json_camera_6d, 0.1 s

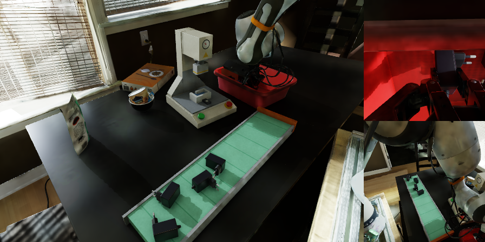R 336 -161 994, 30 66 69, -54 -48 69, 28. Camera 535, -4 -81 -59
{"arm": {"position": [0.336, -0.161, 0.994], "rotation": [-0.788, 0.577, -0.217, -0.540, -0.477, 0.694], "gripper": 0.028}}

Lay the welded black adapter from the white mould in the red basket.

{"arm": {"position": [0.333, -0.159, 1.007], "rotation": [-0.783, 0.583, -0.217, -0.544, -0.473, 0.693], "gripper": 0.000}}
